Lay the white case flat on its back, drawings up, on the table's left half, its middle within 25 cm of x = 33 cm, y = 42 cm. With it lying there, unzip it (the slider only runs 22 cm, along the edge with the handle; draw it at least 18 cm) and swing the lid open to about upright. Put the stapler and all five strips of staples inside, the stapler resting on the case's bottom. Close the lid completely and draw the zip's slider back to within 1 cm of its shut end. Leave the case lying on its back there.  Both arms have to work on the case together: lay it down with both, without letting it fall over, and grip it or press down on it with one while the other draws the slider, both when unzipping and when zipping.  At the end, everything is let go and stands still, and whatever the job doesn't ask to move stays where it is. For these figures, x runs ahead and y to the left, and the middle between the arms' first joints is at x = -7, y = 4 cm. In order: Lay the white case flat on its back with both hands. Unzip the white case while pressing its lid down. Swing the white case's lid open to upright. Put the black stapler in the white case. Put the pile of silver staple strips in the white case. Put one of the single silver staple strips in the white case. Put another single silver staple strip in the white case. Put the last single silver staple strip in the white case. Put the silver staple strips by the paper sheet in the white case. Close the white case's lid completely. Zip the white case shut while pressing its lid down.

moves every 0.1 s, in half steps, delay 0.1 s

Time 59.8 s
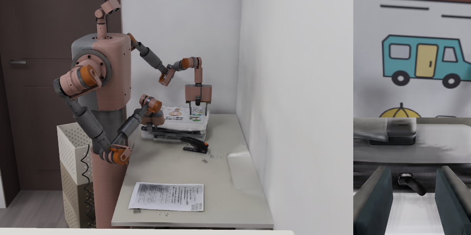C522 R470715747509574566401499515026e430700633 L532707780501600500401501510078e492659846

R502496496 Le501490506
R502496496 Le501490508
R500498496
R500498496
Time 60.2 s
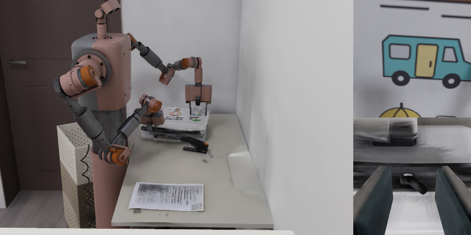C522 R470715746509574566401499515026e429700634 L532707779501600500401501510078e492658847

R500496496
R500496498
R502496496
R502496496e488500505
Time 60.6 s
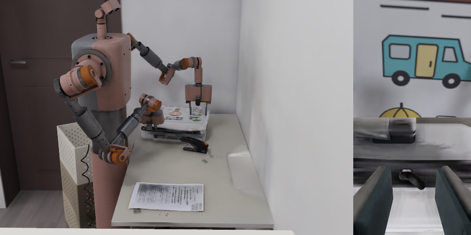C522 R470714746509574566401499515026e429700634 L532707779501600500401501510078e492658847

R500496496e486500505
hold
hold
hold
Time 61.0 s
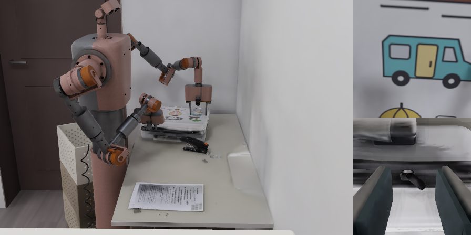C522 R470713745509574566401499515026e429700634 L532707779501600500401501510078e492658847

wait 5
R504500502500496496500e506500497
R508494503499488488500e523498492
R516488502500476480500e545494485
R524482502499466470500e564490477
R534480499496460462500e582482474
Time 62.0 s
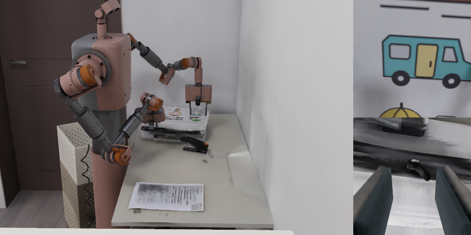C522 R473711745509573567401511501026e435699632 L532707779501600500401501510078e492658847

R538478498494452456500e593474470
R544476494493450454500e601464468
R547474489493448454500e605456463
R551474485491450455500e603448463
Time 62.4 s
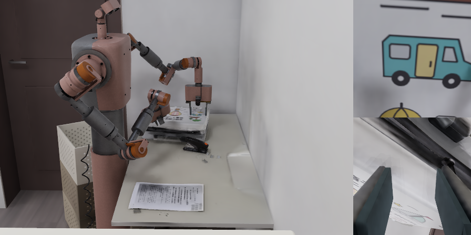C522 R480706745508573568416542465026e453693626 L532707779501600500401501510078e492658847

R553472483491454455500e595442466
R550472481492456459500e585440469
R544472481490462465500e574440474
R538476482491470473500e560446478
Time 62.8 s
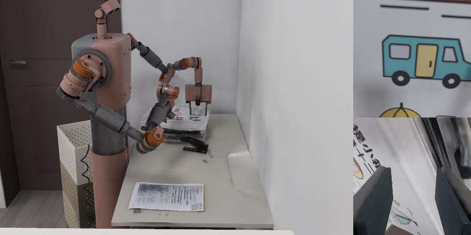C522 R490700741508574566451561438026e472682619 L532707779501600500401501510078e492658847

R529482487494478479500e543458484
R519490492497488488500e525476489
R508496497500496496500e510490495
hold
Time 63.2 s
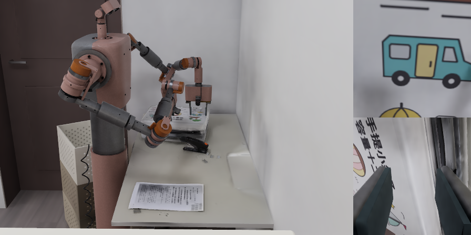C522 R495697739508576565468564430026e480674616 L532707779501600500401501510078e492658847

hold
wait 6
R508512497497494494500e503496494
R525542489496482484500e512492477
R542564482494476479500e514490464
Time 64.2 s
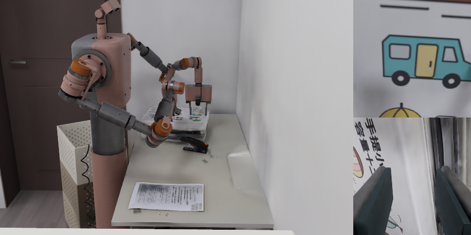C522 R496699739509576565474565428026e481674615 L532707779501600500401501510078e492658847

R538556478494482482500e511492471
R519526488497494492500e505496485
R504506496
hold
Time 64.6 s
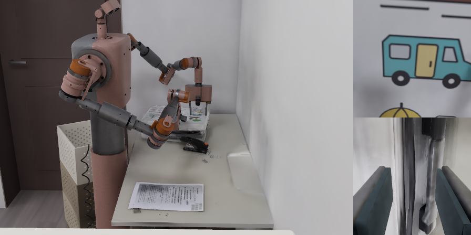C522 R502708736510577563488564424026e483673610 L532707779501600500401501510078e492658847

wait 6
L502502502e496502502
L507496509498500500500e492508503
L514488521496502500500e484518504
L520480534494502499500e478524502
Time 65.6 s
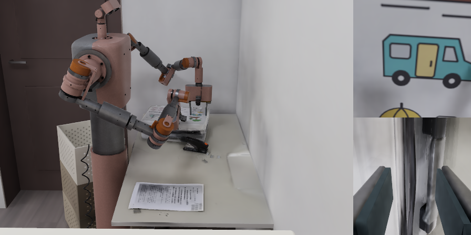C522 R502708736510577563488564424026e483672610 L533707780501600498401501511078e491659847

L521476544492500499500e472530503
L516474557490500501500e468534501
L511474567490500503500e464536500
L504478576490500503500e460538500
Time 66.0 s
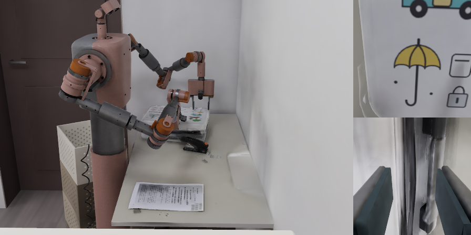C522 R502708736510577563488564424026e483672610 L536702790501600494401502513078e486665848

L494484581488500501500e456538500
L485488586488498501500e452538501
L476492585488498503500e456534498
L470496579488498503500e457532496
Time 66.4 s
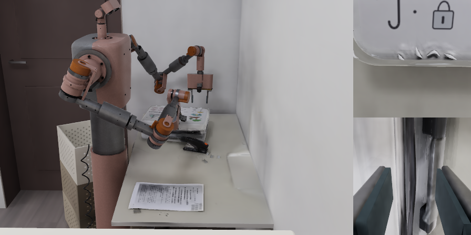C522 R502708736510577563488564424026e483672610 L535698809499599486401501515078e476673848

L467498570490498503500e461528496
L468500558492498501500e468522497
L474500543494498501500e474516499
L483502526e484510498
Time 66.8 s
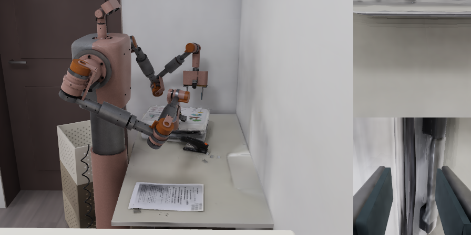C522 R502708736510577563488564424026e483672610 L528698823497598480401501515078e469678847

L495500509e494504499
hold
hold
hold
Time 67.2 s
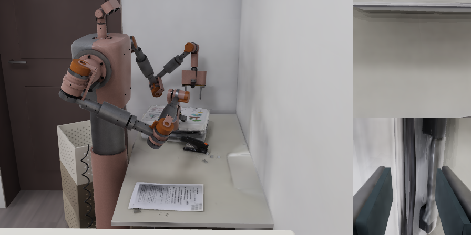C522 R502708736510577563488564424026e483672610 L527698825497598479401500515078e467679847

hold
L499514494496500500500e490504501
L502548476486502501500e470512505
L498584460478502504500e451518511
L491602455477500506500e439518514
L486596459479498506500e443514514
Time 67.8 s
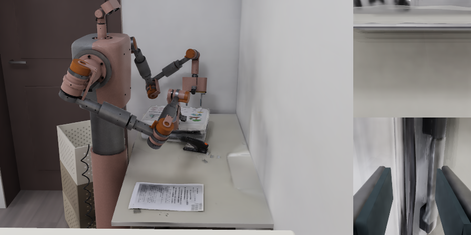C522 R502708736510577563488564424026e483672610 L527710818496594467401501516078e461682848

L487564475486498503500e461508508
L491528493e482504504
L496508498
hold
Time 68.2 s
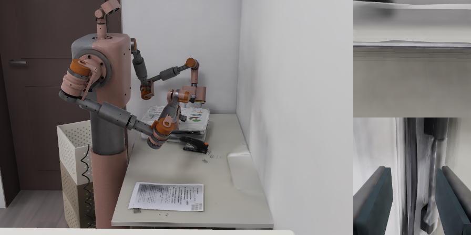C522 R502708736510577563488564424026e483673610 L526720814495591460401501515078e454683850

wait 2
R503516512e495504509
R505546530e486512524
R505552532e485514526
R499528514e491508515
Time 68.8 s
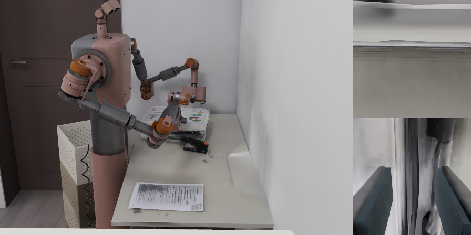C522 R503713740510577564488564424026e482673612 L526720814495591460401501515078e454683850

R498506504
hold
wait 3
R500500504
R501500510
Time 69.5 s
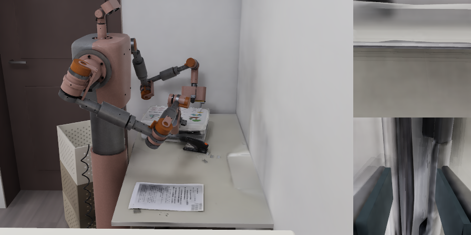C522 R502715741509577563488564424026e480675614 L526720814495591460401501515078e454683850

R503500512e472526525
R503500514e463534530
R500500516
R499500514
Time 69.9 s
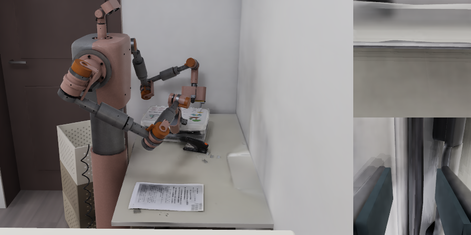C522 R503715743510577563489564424026e476678618 L526720814495591460401501515078e454683850

R500500500
R500500500
hold
hold
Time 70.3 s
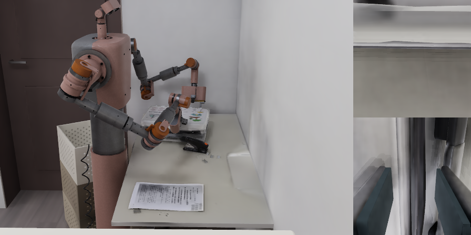C522 R503715744509577563488564424025e476678619 L526720815495592460401501515078e454683850

R500498504
R499494508504500500500
R501488508508500499500e467530507
R501482508512500499500e458536506
R499474510518502500500
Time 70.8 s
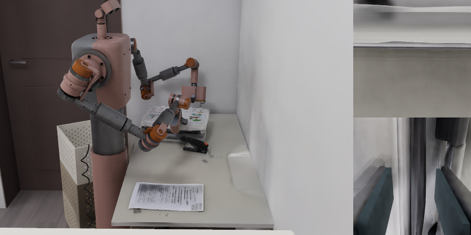C522 R504715744510576565489566425025e473681620 L526720815495592460401501515078e454683850

R501468510520502498500
R501464512522502496500
R504460516524500496500
R504462516524500498500e471524493
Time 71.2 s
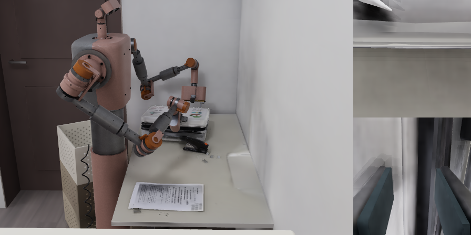C522 R504709746512566575490576435025e468686617 L526720815495592461401501515078e454683850

R504462516524502498500e469524495
R502462518524502498500 L500502496
R502462520526500497500 L500502496
R502462522526500497500 L500502496
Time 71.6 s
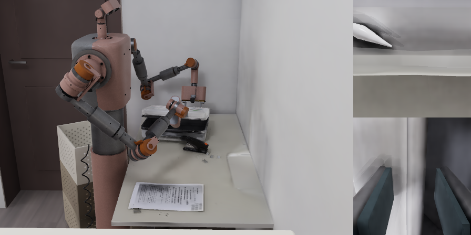C522 R505700749514552584492585448025e463690616 L526720815495592461401501515078e454683850

R502464522526502497500 L500502496
R502466522526500497500 L500502496
R502468522524500498500 L498502496
R502468524524500500500
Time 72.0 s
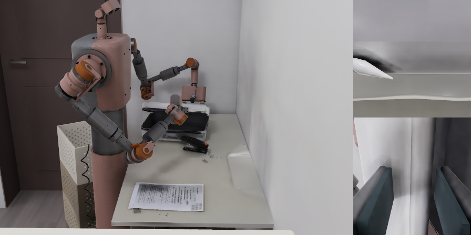C522 R505690755515532594496595469025e458693616 L526720815495592461401501515078e454683850

R501466526524500498500 L500504498
R502470524524500500500
R500472524522500500500 L500500496
R502476524520502500500 L500498496
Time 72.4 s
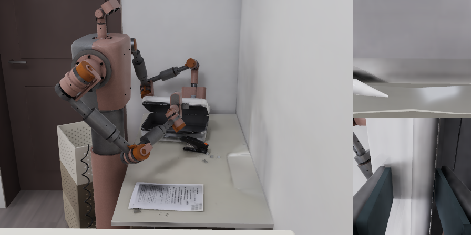C522 R506683760515514598498599486025e454695618 L526721815495592461401501515078e454683850

R502476524520500500500 L498498496
R502470518514500501500 L497500494
R501464512510500501500 L499498494
R501470512510500499507 L499498494
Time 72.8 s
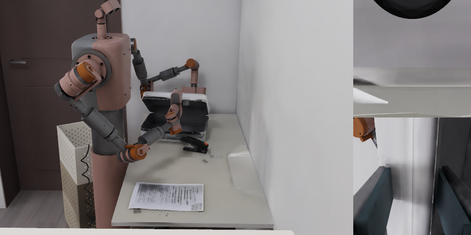C522 R507676764515502599500600498026e451695623 L525721815494592461401501516078e454683850

R501482514510500501507e499496514
R501490510e505496506
R500498504
hold
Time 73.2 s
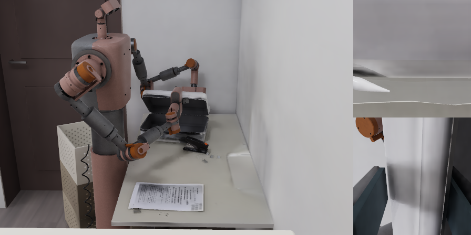C522 R507674766515497599500600503032e450695626 L525721814494592460401501515078e454683850

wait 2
L505490508504500500500e512498499
L517460526514502499500e538490494
L529426547526504497500e565480491
L534406559534502495500e577470490
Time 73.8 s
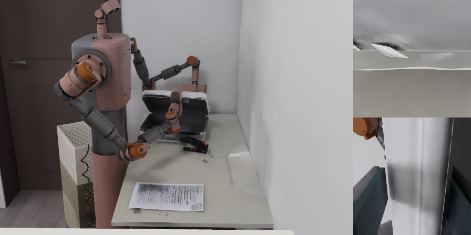C522 R507674766515497599500600503032e450695626 L527715818494594467401499516078e459682849

L530408555532498495500e571468491
L520434536520498496500e548476493
L509470513508500497500e520490498
L502494504
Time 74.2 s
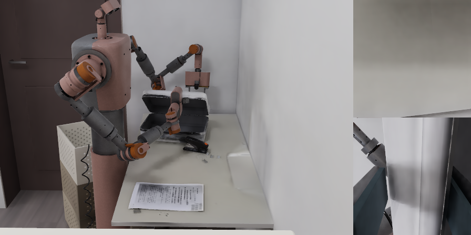C522 R507674766515497599500600503032e450695626 L532700827497599484401499515078e471677848

hold
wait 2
L505498487498504500500e510498495
L519490448494514503500e534492482
L536476402490528503500e567482465
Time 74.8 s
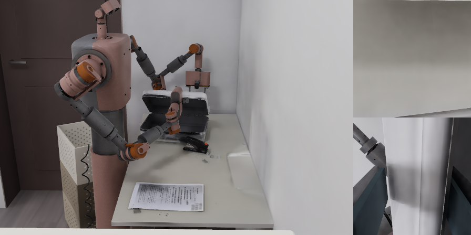C522 R507674766515497599500600503032e450695626 L533699825496599484402499517078e474676846

L547458367488540503500e589468449
L547442346490546501500e604454439
L538428343494550501500e606440433
L528424356500550500500e602428433
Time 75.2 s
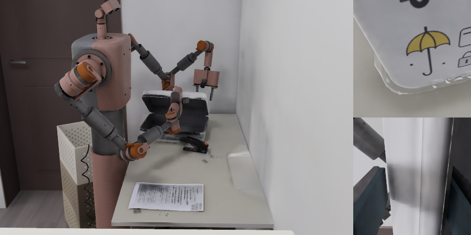C522 R507674766515497599500600503032e450695626 L541690797488597479411499545078e491669836

L518428382504544498500e586426439
L509440413506534497500e563436451
L503462449506520497500e539458468
L500484480504508500500e515482486
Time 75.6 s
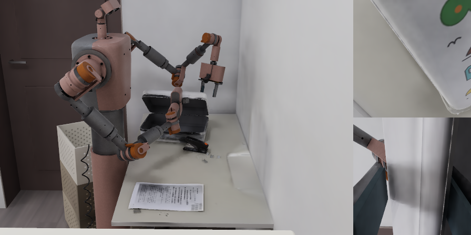C522 R507674766515497599500600503032e450695626 L544677774484598485426499568078e506656825

L500496496
hold
hold
hold
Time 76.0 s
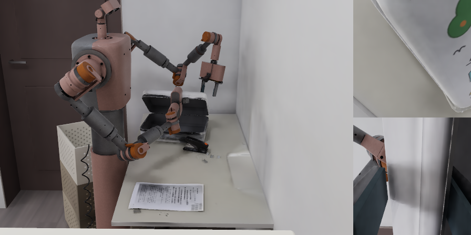C522 R507674766515497599500600503032e450695626 L544676772484598486428498570078e508654823

L499498494500504500500e504496498
L492490477504518498500e515484484
L484478457510536497500e529466467
L476468442518552496500e539446452
L471460437524560496500e544430441
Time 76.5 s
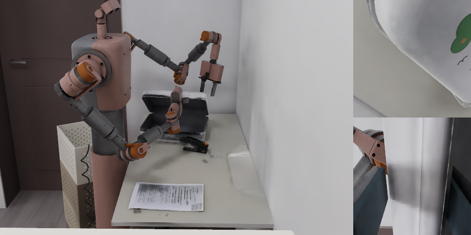C522 R507674766515497599500600503032e450695626 L542673767483598495442494582078e512649819

L468456441530564495500e543420433
L469454451533566493500e539414430
L472454463535562492500e531412432
L477456474538554494500e524414435
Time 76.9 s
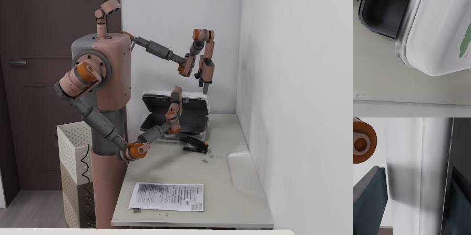C522 R507674766515497599500600503032e450695626 L536665756489598519480479596078e520635807

L482462484536544494500e514424444
L489470491528532495500e508442457
L494480497518518496500e504466476
L498492498506506497500e501486490
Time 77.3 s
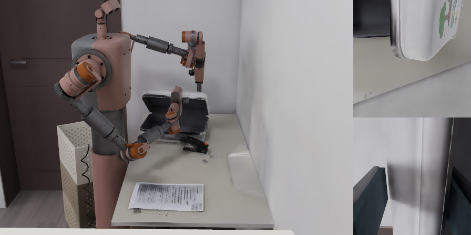C522 R507674766515497599500600503032e450695626 L532657752504589545511455589078e523619795

hold
hold
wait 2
L505530514e497532510
L510596541e486602538
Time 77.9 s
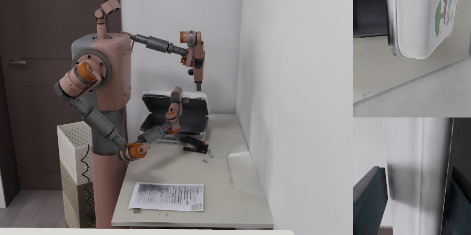C522 R507674766515497599500600503032e450695626 L532657753505589546513454588078e523621795

L502642562e469650555
L492620555e465626550
L491556527e480558524
L497514508
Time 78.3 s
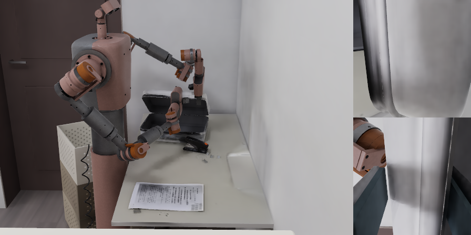C522 R507674766515497599500600503032e450695626 L532679762505588546513453588078e519641803

hold
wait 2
L506488521502500504500e502488516
L520460578501494514500e502458564
L528424634498488522500e496426615
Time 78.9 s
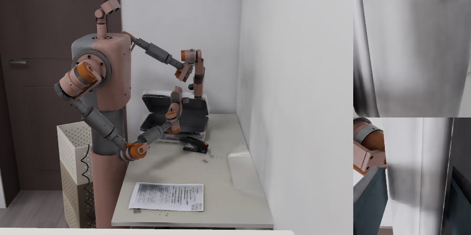C522 R507674766515497599500600503032e450695626 L532679764504588547514453587078e518642805

L522398659492486525500e484408636
L509398644488486519500e471412628
L500428595489488511500e474440585
L500470540494494505500e488474535
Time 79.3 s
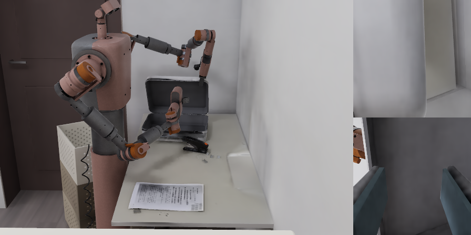C522 R507673766516496599500600504032e450695626 L536660795485590541515461591078e515625830

L501494508
hold
hold
hold
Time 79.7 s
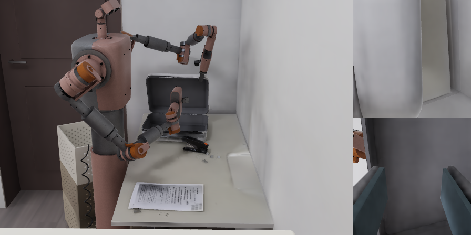C522 R507673766516496599500600504032e450695626 L536657798483590539514463592078e513622835

L505504534507498505500e494490517
L515512613520492516500e475468553
L514514679527484523500e460452578
L502508659522482520500e462460566
